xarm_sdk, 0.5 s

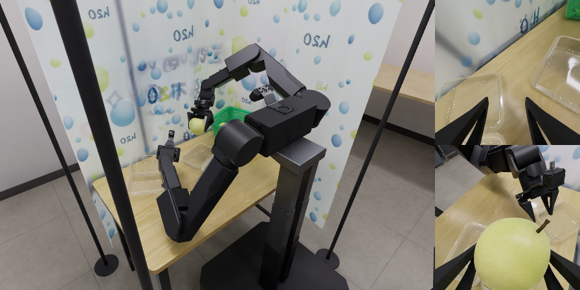R 412 71 217, -41 68 -61, 86 51 0, 78. L 447 221 112, 69 -40 -61, -62 -76 -20, 53. Camera -484 703 864, 63 -53 -56, -65 -76 0
right.set_servo_cartesian([411.8, 70.9, 217.1, -180.0, -52.4, 121.0])
right.set_gripper_position(665)
left.set_servo_cartesian([446.7, 220.6, 112.3, -161.9, -50.3, -53.3])
left.set_gripper_position(448)

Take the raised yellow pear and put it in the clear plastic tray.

right.set_servo_cartesian([416.5, 79.0, 217.1, -180.8, -52.5, 120.1])
right.set_gripper_position(600)
left.set_servo_cartesian([429.2, 206.1, 139.0, -133.0, -47.3, -84.5])
left.set_gripper_position(556)
